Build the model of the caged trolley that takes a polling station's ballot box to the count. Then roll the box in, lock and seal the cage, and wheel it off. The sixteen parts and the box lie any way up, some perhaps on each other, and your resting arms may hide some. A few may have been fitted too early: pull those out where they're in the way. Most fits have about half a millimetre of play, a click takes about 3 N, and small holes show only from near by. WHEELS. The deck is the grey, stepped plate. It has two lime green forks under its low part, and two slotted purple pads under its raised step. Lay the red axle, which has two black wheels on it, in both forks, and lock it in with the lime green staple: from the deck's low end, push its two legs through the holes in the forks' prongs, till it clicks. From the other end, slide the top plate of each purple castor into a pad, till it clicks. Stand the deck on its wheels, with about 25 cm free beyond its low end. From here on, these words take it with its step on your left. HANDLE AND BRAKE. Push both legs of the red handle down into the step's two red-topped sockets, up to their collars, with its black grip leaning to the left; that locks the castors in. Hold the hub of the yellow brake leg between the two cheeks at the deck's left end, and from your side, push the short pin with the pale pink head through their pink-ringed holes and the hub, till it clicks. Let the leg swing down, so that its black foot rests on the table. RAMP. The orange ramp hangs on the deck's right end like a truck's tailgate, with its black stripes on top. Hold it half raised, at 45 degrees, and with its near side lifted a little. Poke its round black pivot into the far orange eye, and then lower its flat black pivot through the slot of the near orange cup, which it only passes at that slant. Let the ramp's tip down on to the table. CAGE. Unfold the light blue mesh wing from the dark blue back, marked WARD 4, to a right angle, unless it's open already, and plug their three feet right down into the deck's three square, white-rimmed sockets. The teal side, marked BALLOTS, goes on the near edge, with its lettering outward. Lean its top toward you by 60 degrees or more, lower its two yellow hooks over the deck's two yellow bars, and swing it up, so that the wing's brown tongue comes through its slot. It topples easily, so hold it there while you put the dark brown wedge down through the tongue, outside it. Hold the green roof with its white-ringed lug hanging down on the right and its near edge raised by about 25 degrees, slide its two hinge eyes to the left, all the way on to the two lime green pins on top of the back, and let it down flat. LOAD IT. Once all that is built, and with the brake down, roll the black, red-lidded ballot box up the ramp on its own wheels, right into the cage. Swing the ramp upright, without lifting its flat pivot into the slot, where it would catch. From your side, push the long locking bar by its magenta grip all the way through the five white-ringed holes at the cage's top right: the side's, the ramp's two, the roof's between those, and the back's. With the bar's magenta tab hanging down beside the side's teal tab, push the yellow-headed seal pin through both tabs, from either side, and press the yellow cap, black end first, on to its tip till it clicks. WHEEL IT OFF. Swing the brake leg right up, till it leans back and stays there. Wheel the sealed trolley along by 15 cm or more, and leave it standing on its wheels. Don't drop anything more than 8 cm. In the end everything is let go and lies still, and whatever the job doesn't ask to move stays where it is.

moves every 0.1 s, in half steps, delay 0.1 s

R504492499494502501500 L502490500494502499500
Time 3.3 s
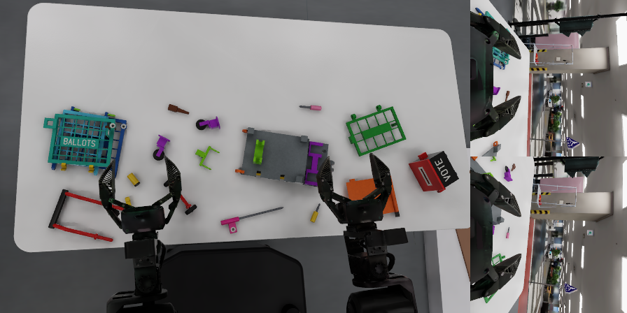C576 R593670291488502599599494512096e611643144 L481675285487502599599500513097e495645139

R510486500487502501500 L504480501488502499500
R517464498479504502500e538488484 L504454501480504500500e445480471
R525454497473506502500e550490489 L506440499472506498500e421480476
R521436497471506502500 L518420502469512499500
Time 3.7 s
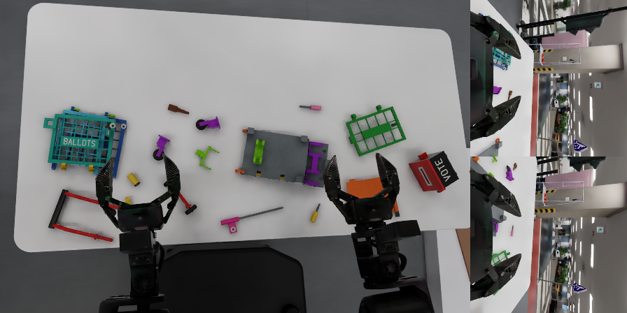C576 R597666291492518598600496509096e613643144 L481670285489518598599500511097e489644138

R525436497467508503500 L518416502468510497500
R531436501467508503500e514534567 L505418503467506499500e448526568
R530436505469506501500e513548609 L503422507469506499500e460546614
R528450504470502497500 L499440506469506503500
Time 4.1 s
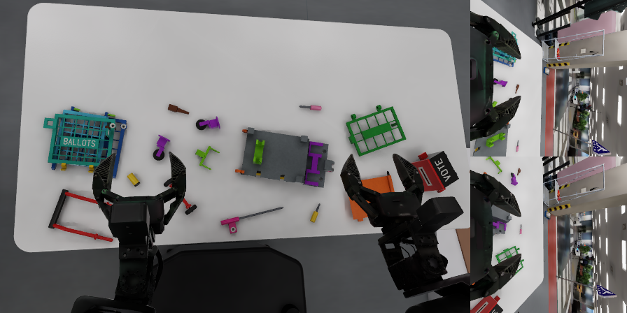C576 R601660288495545589600500505096e615647154 L485660283497546589600499504097e481646148

R527460506470504497500 L496454507469500501500
R509480516484502498500 L499466506467498499500e439510683
R502484521e526506559 L485472511481498502500e430492620
R499502506e530500523 L482488500485498503500e438488574
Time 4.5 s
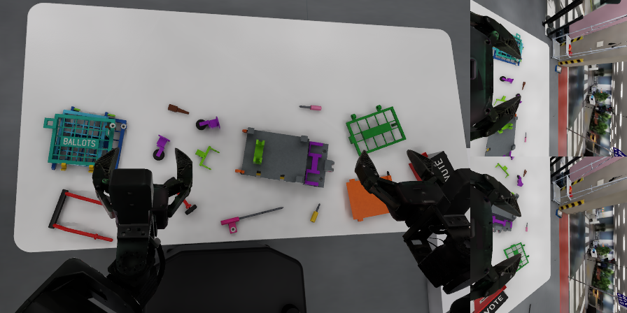C576 R601656289495557582600501506096e614652173 L488657284498560580600499503097e479652170

R518500504 L477486501491498502500e459490548
R507498504 L481490504e480494524
R503498503 L491496504
hold
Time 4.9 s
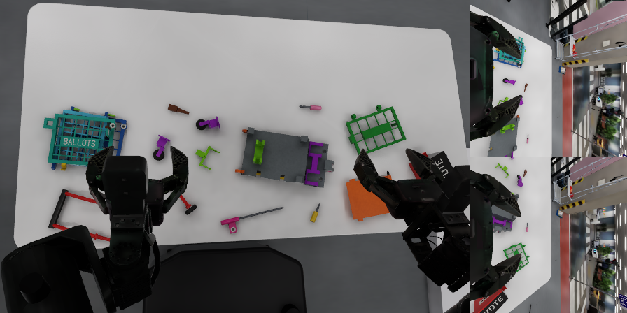C576 R603656290497557582600500504096e617652175 L485655284497563578600500504097e473651178

hold
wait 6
R505498497492500500500 L498500498492500500500
R510494494484500498500 L499500496484502500500
R532490495478504497500e591480590 L500502500473502500500e366432542
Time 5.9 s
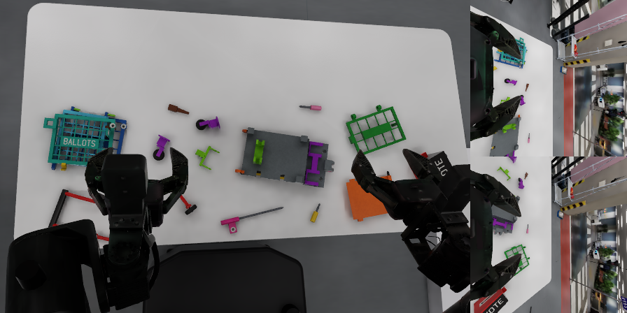C576 R601657289495560580600501506096e622651178 L485654283497567574600500504097e464645182

R541486493474506496500e611468590 L503506495463500500500e314380543
R547486492464506496500e690418596 L503512488458502503500
R550494489452504495500e744358601 L501510488460502505500
R555508482443504491500e739316606 L500506492462500504500e420364572
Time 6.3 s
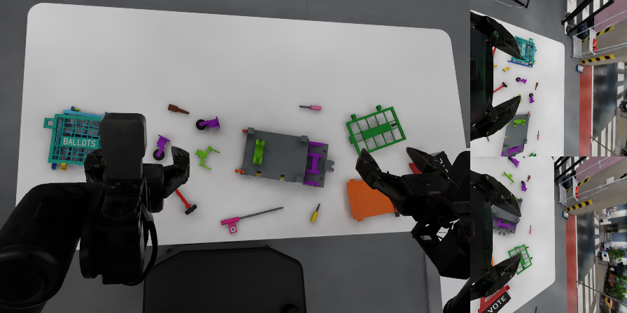C576 R601653289492570571600504507096e642641191 L487655281499584554600499504097e439625192

R562516481441506487500e677312599 L499504494463500502500
R552510487454506486500e595350581 L499502496465500502500
R534504493461504491500 L498500498469500501500e489418559
R523500497475502494500 L496498501481500502500
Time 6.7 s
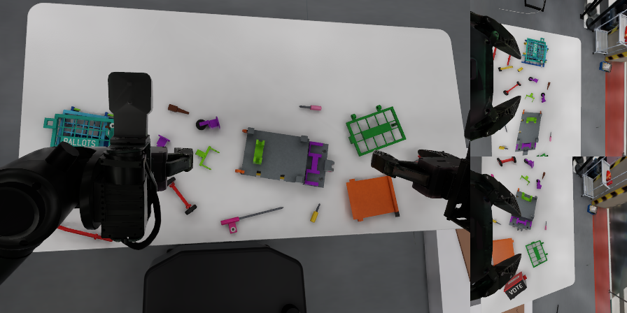C576 R608656285496590543600502505096e669613207 L487656279500595530600499504097e431606204

R525496499477502495500e514436540 L495498503487500501500
R521498490468502495500e510424545 L503502497487500501500
R527494500475504494500 L502502498492500500500
R522494501483502494500
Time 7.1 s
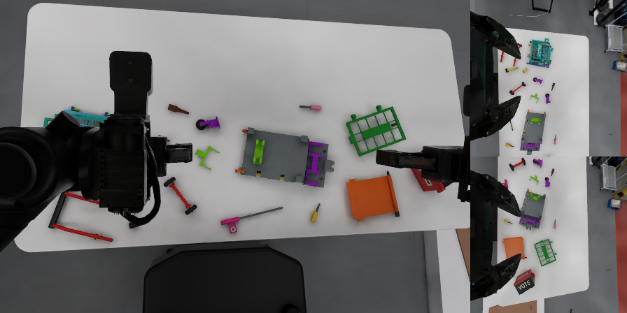C576 R610656284497596528600502505096e671603215 L487655279499597523600500504097e431599209

R515498497491502496500 Le496480501
R513496499 Le496482501
R509498496
R509496496
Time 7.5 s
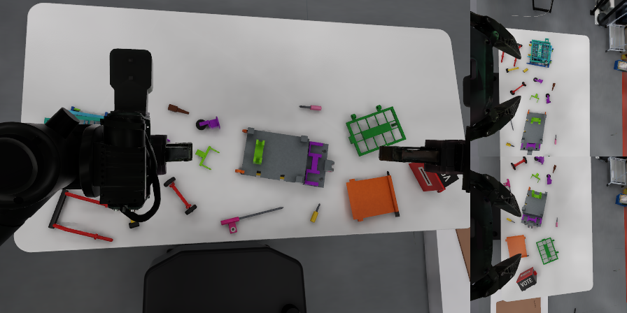C576 R611656284499597524600500504096e671599218 L487655279499597522600500504097e430597210

R509496496
R506498499
hold
hold
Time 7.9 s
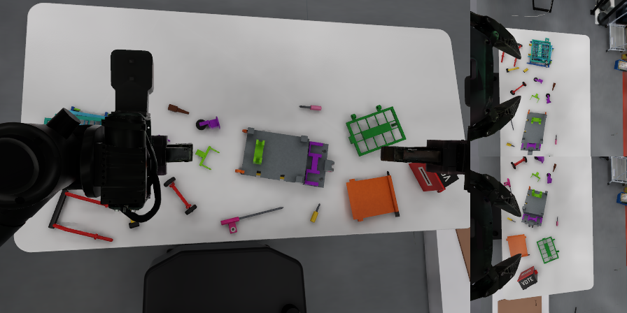C576 R612656284499597523600500504096e671599218 L487656279499598522600500504097e430597210

hold
hold
hold
L505514495502494500500
L511530488502488500500
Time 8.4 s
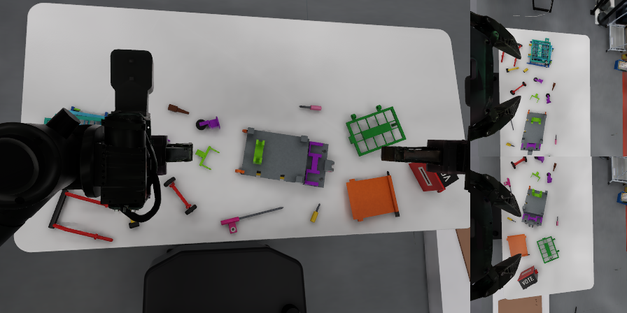C576 R612656284500597523600500504096e671599218 L487656279498597523600500506097e430597209

L521552472498482502460
L524564466498476502460e496508489
L526562465498480500460e498504491
L522560466498480500460
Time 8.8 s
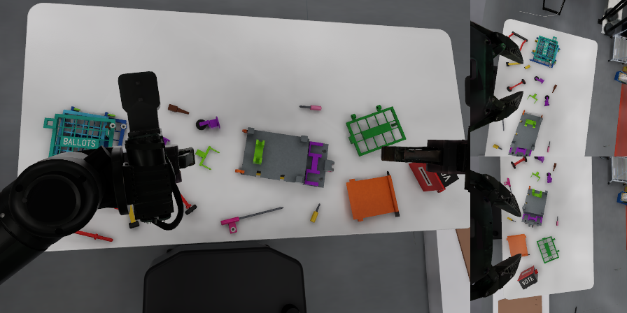C576 R612656284500597523600499504096e671599218 L491667275494597523598501521061e430600207

L523562468500476500467
L530572459498476500477
L532572456496478499488
L532572458496476499500e517534506
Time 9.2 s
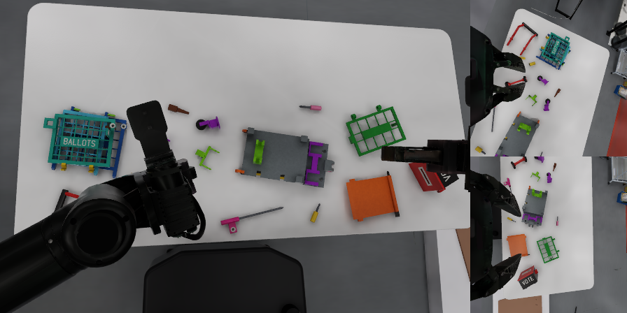C576 R612656284500597523600500504096e671599218 L495678270490597523592500539029e432605206

L531570460498476500500e521534509
L521544472498488500500
L518538473496490499500
L515538481500484500500
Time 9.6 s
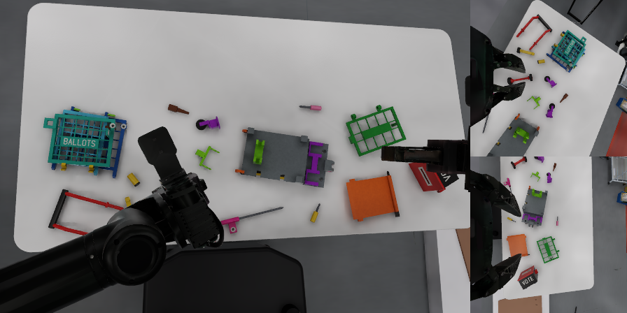C576 R612656284500597523600500504096e671599218 L499687266487597522587500550028e434610207

L518546473498486500500
L516538475496488501500e516514512
L513530480496490501500e513506517
L508516492
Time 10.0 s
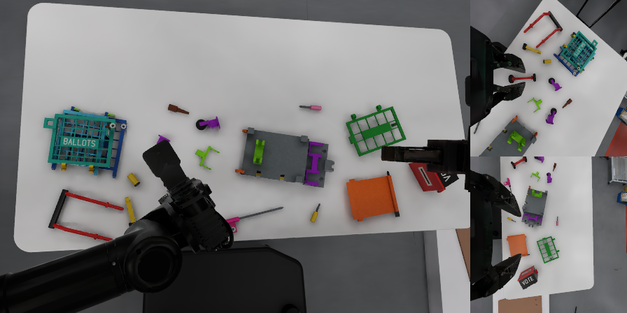C576 R612656284500597523600500504096e671599218 L502695262485597520581501559028e437615208

L506514493500496500500
L505514495502494500500
L507518487
L507518487498496500500e507496514
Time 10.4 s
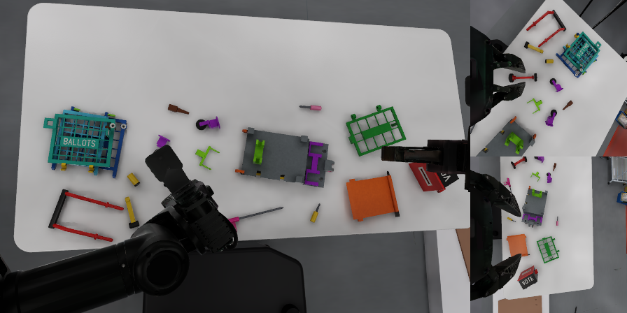C576 R612656284500597523600500504096e671599218 L503697261484597521579500561028e439616210

L507516489498494500500e506492518
L505510495
L505506497
L502504498
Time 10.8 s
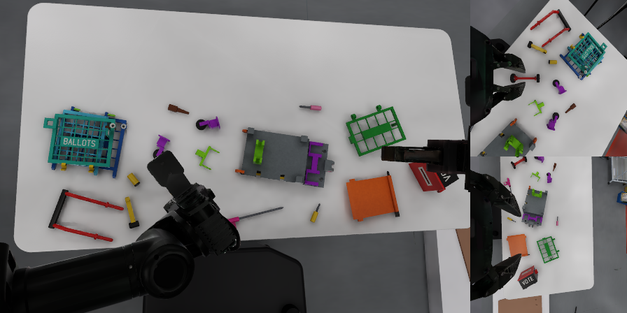C576 R612656284500597523600500504096e671599218 L503699259484597519577500563028e440615212

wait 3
L502508500
L502514500
L500524502500498500500
L498530502
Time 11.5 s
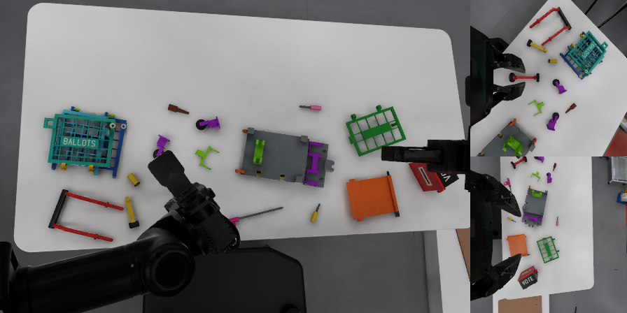C576 R612656284500597523600500504096e671599218 L504701260484597520577500564028e440616212

L498524498e505494513
L498518498e504490517
L497514505
L495514505
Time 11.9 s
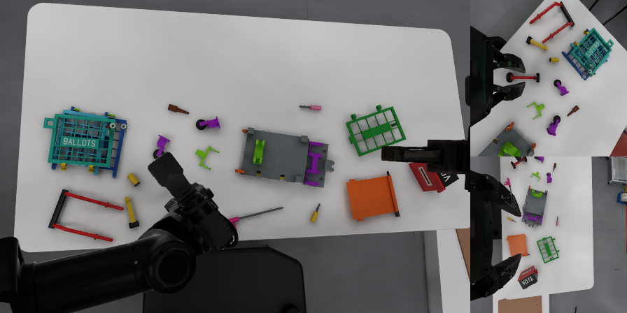C576 R612656284500597523600500504096e671599218 L503706261484597520577500564028e441616213

L498514502
L500512500
L498514498e504494511
L498516498e503492513
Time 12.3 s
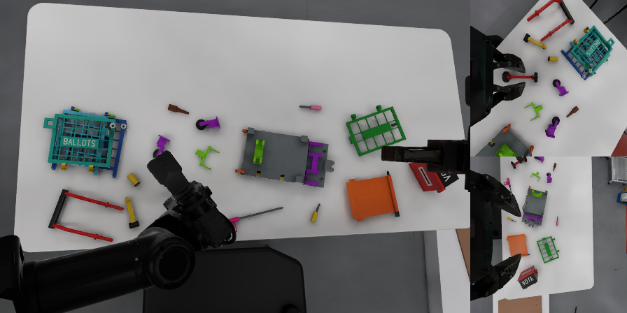C576 R612656284500597523600500504096e671599218 L503709261484597520577500564028e442616214

L497508503
L500502502500500500472
L500500500500500500472
L500500500500500500480
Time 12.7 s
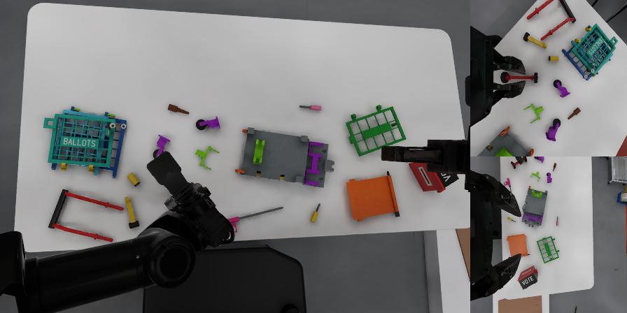C576 R612656284500597523600500504096e671599218 L503710261484597520577500564008e442615215

L500500500500500500493
L500500500500500500493
L500500500500500500493
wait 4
L500490500
L500480500
L507462506500504498493
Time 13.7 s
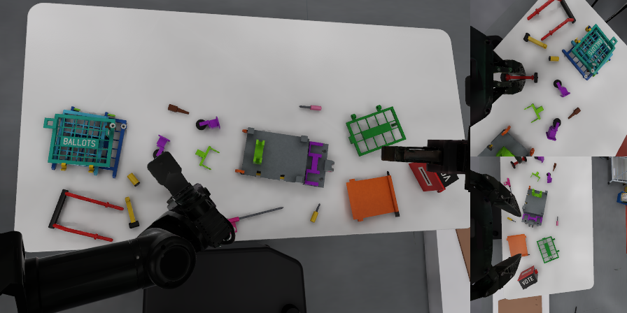C576 R612656284500597523600500504096e671599218 L503708261483597519577500564008e442614216

L515450514500510498493
L533442528503520495493
L547440537504528493493e500460529
L554450545504530493493e508462537
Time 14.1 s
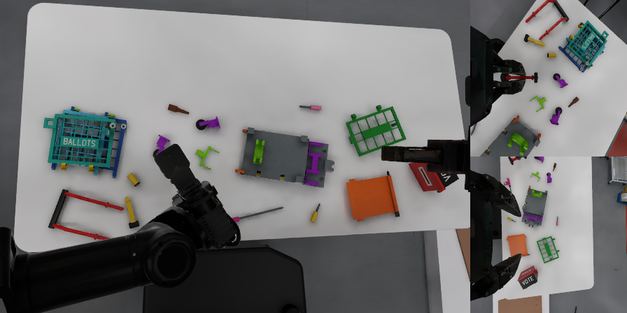C576 R612656284500597523600500504096e671599218 L509699264490597521584498553008e441610218

L557460548506528493493
L547472535503522495493
L549478538503522495493
L558482544504524493493
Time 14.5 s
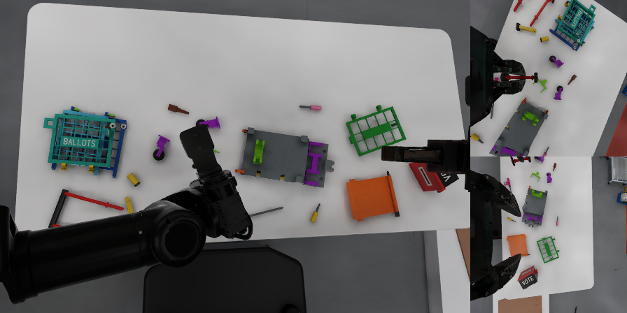C576 R612656284500597523600500504096e671599218 L519693271498597524593493537008e444605225

L552484540503522495493
L552490540503522495493
L558496542501526494493
L552498540501522494493
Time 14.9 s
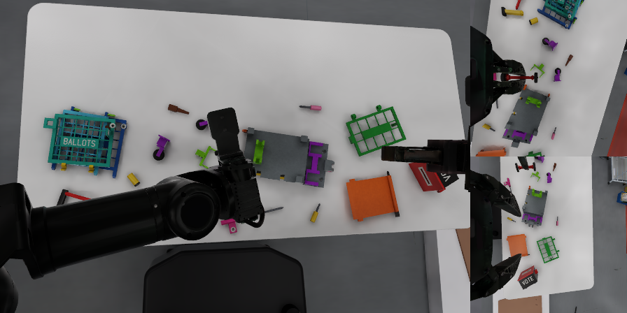C576 R612656284500597523600500504096e671599218 L530692277506597524597489522008e449604230

L550502542503522495493
L551508538503524495493
L544510532503522495493
L533512528503518497493
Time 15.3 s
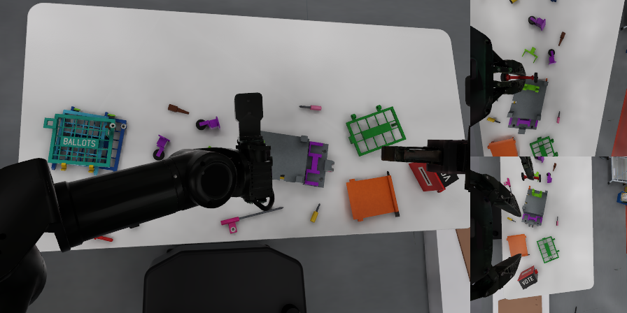C576 R612656284500597523600500504096e671599218 L541693284514596524599484505008e456603236

L524514522500514498493
L521510517500512498493
L515508514500510498493
L514506511500508498493
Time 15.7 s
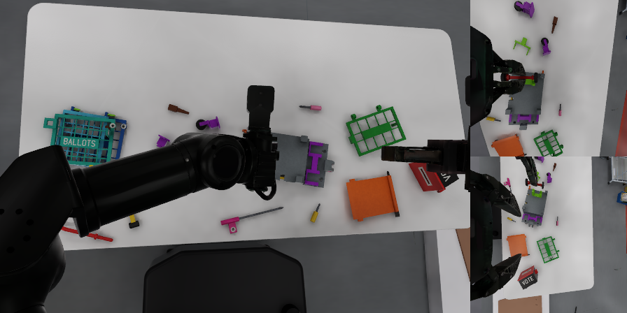C576 R612656284500597523600500504096e671599218 L546695288519595522598481494008e461603239

L508506508500506498493
L508506508502506498493
L509506506502508498493
L511506507500508498493
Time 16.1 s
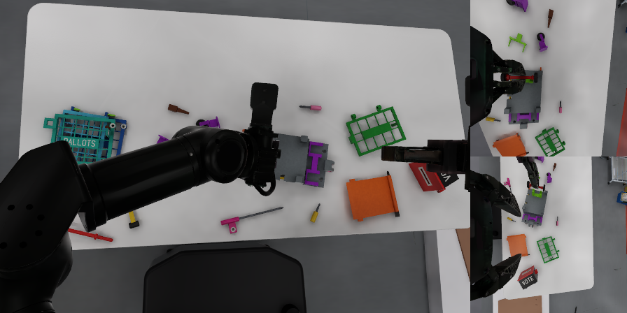C576 R612656284500597523600500504096e671599218 L548697289522595522597480489008e464602240

L508506508
L505504505
hold
hold
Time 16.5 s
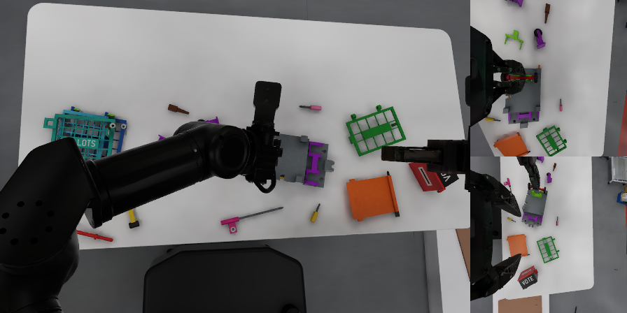C576 R612656284500597523600500503096e671599218 L549698290523595522597480488008e465603241

hold
L502506498
L504510499500502500493
L505516497
L503516495
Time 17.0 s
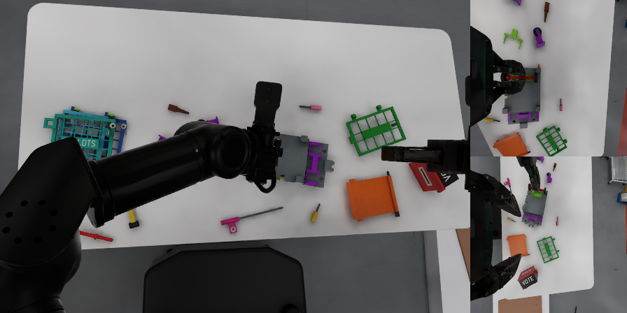C576 R612656284500597523600500503096e671599218 L550699290523595522597480487008e466603241

L503516495
L503512497
L502514498
L502516498
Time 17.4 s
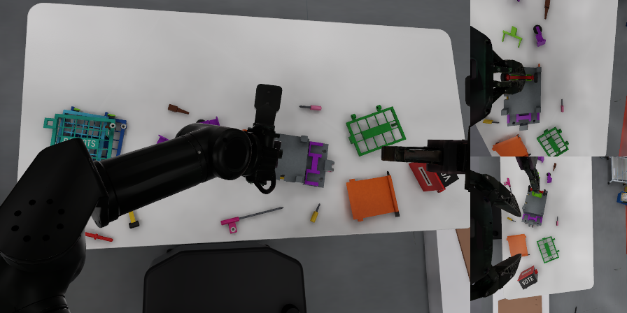C576 R612656284500597523600500503096e671599218 L551701290523595522597480487008e467604241

L503514497
L503512497
L502512498
L500508498
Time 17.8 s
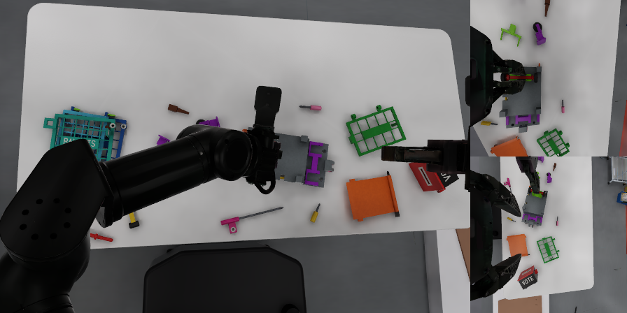C576 R612656284500597523600500503096e671599218 L551703290523595522597480487008e468605241

L500504498
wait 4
L500502498500500500516
L500500498500500500516
L500500498500500500514
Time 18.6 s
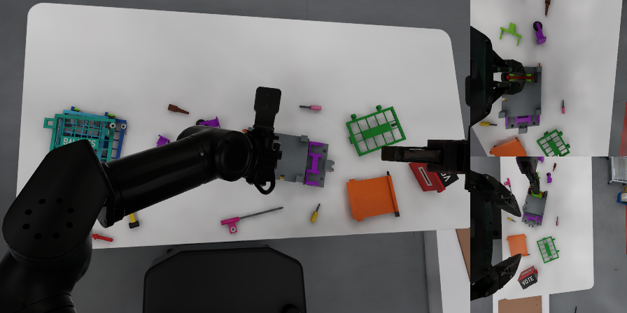C576 R612656284500597523600500503096e671599218 L551704290523595522597480487017e468605241

L498500500500500500506
hold
hold
hold
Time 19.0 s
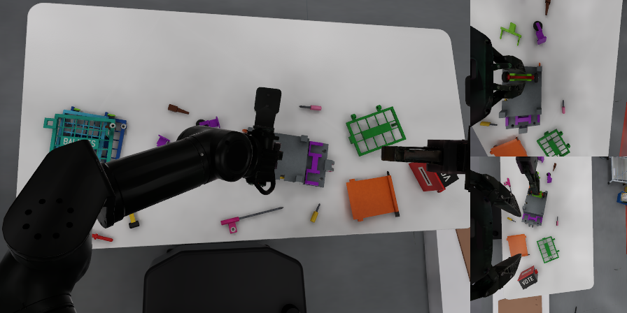C576 R612656284500597523600500503096e671599218 L551704290523595522597480487023e467605241

hold
L498490498
L497480495
L491464496
L486452499500496500500
L480458500498486500500
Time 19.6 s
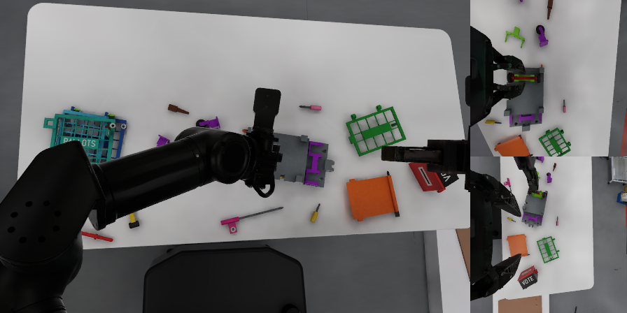C576 R612656284500597523600500503096e671599218 L549700288522595521597480487023e465604240

L477468501496478499500
L469488499494470501500
L467500499492464500500
L466508497490462500511
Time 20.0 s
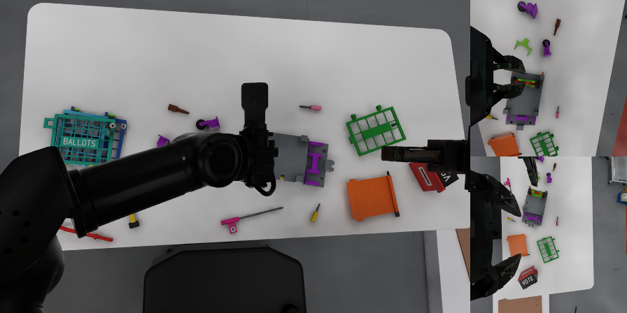C576 R612656284500597523600500503096e671599218 L543696288517596521598481509023e460604238

L466506498490462500511
L466506498490464500509e488528479
L466506498490464500500e488528479
L466508497488462499500
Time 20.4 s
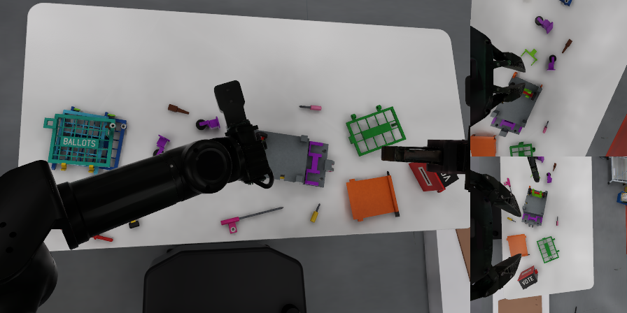C576 R612656284500597523600500503096e671599218 L535697287511598518592483536033e457608234

L466508498489462502500
L465506500489462502500
L466506498490462500500
L465506500492462500500
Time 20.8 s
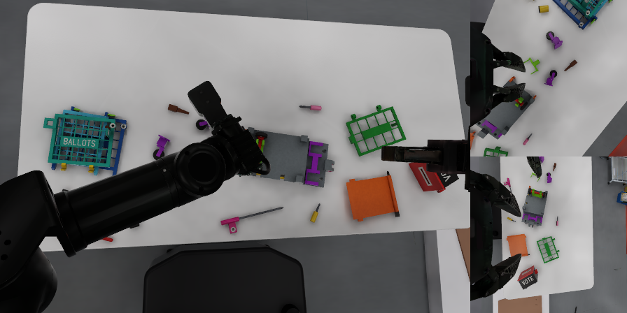C576 R612656284500597523600500503096e671599218 L529699287506599513581487558034e456611232

L466508498490462500500
L467506499490464500500
L467506501491468502500
L477504501494476501500
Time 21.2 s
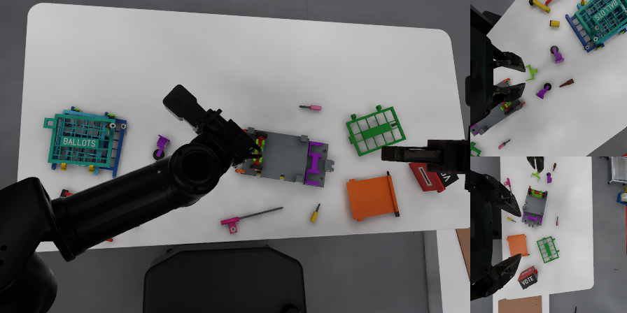C576 R612656284500597523600500503096e671599218 L521700287502600507561493579034e455613230

L484504500496480501500
L485502501496482501500
L488502499496484499500e499492504
L488502499496486499500e499490506
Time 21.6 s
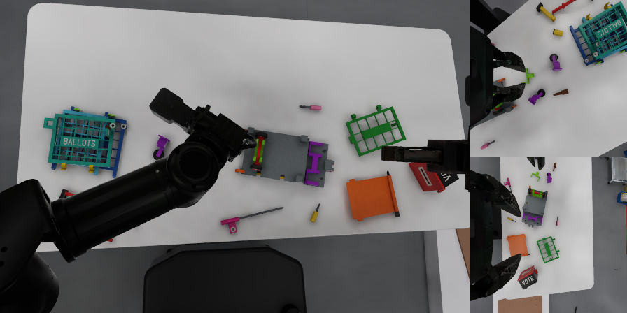C576 R612656284500597523600500503096e671599218 L518701287501600504551496586034e455613230

L489498504498490502500
L488500506498490502500
L489500504498488500500
L493498503498492500500
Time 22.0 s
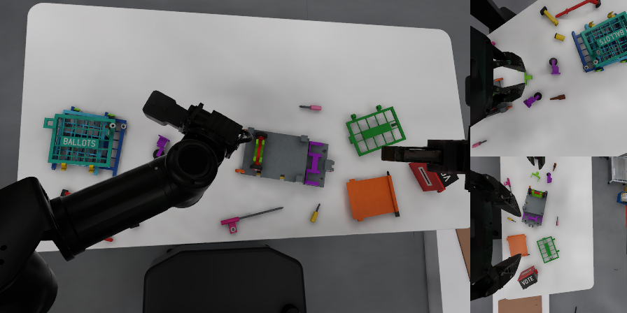C576 R612656284500597523600500503096e671599218 L515701287501600502543498590034e455613230

hold
hold
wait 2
L502504502
L502510500
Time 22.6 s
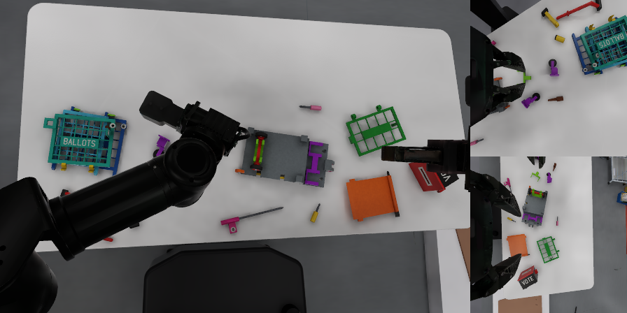C576 R612656284500597523600500503096e671599218 L514702287501600501542498591034e455613230

L500522500500498500500
L500530498
L501524496
L501520496
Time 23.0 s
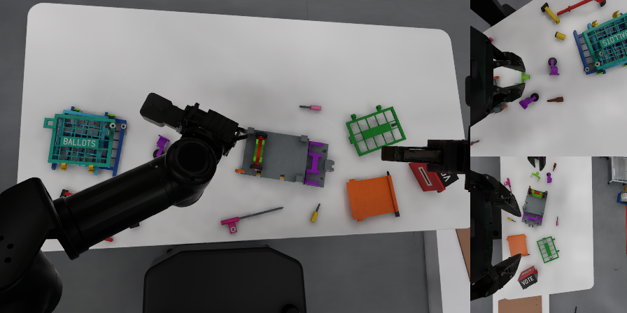C576 R612656284500597523600500503096e671599218 L515706287501600501541498591034e456614230

L500518500
L498520498
L498518498
L500514498
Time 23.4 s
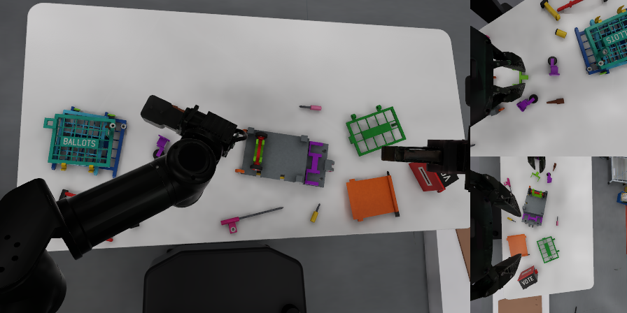C576 R612656284500597523600500503096e671599218 L514708287501600502541498591034e457615230

L500514498
L500516498
L500512498500500502467
L500506498500500502467
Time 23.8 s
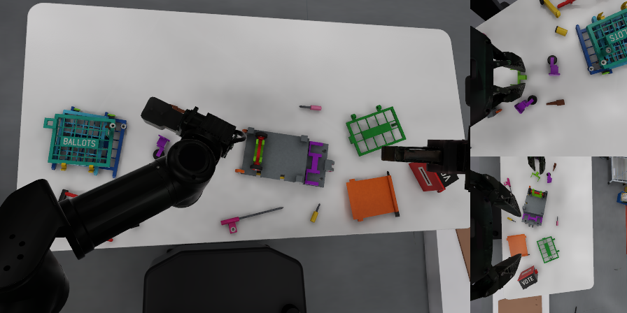C576 R612656284500597523600500503096e671599218 L514711287501600501541498591025e458616230

L500502498500500500476
L498502500500500500488
L498502500500500500488
L498502498500500500488
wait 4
R494506501498492500500 L500492500
R489512504498486500500 L500482500
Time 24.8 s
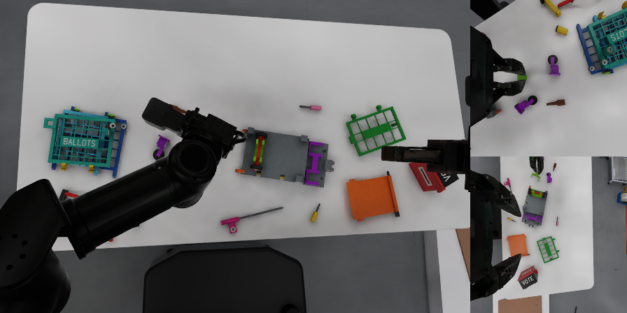C576 R612656284500597522600499505096e670599218 L515711287501600501541498591013e458616230

R477524509496476499500 L513470505499494496490
R471532512497468497500e477492540 L526462512497490493490
R464538513497464497500e471488547 L549468519497482487490
R470536516495462495500 L569478522496476481490
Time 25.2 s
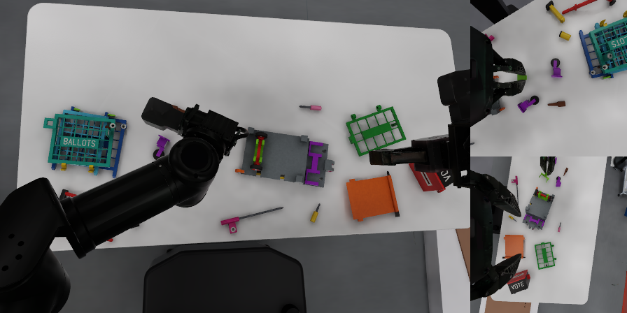C576 R607661286496598520597499523096e666601224 L517707287503600499535500594013e459617230

R466540515495460497460 L573488520494474480490e545538500
R464540516495460497460 L572494518492474480490e550544497
R464538515495462497460e452498549 L559498511494480482490
R462538514495462497460e449496544 L541496509496486489490
